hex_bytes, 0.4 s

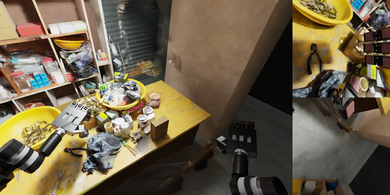R 458 671 418, -21 62 76, 97 6 22, 117, tips -37 85 167, 69 210 227, 67 239 202, 64 257 170. L -370 643 539, 69 61 39, 51 -4 -86, 68, tips -24 -98 157, -15 -167 177, -22 -190 153, -23 -207 124. Base. Camera 816, 0 62 78, 100 0 0

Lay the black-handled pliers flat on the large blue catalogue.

8008008008008008000008008008008008008008008008008008008005AF79979284F7F981971E8008008008008008008008008008008008008008007FD
